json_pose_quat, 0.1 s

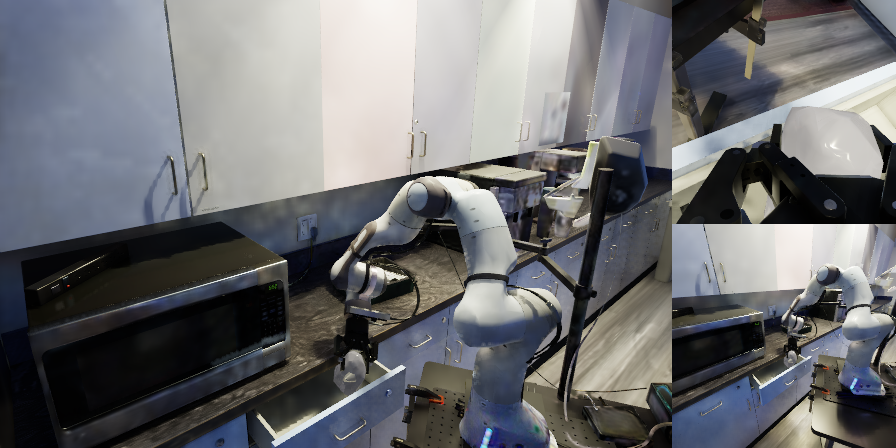R 383 -113 187, -17 77 -62, 87 42 28, 73. Camera 111 872 999, 30 -90 -32, -95 -32 0
{"arm": {"position": [0.383, -0.113, 0.187], "rotation": [0.286, -0.428, -0.791, -0.330], "gripper": 0.073}}

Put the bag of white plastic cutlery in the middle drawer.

{"arm": {"position": [0.387, -0.120, 0.158], "rotation": [0.238, -0.416, -0.842, -0.246], "gripper": 0.034}}
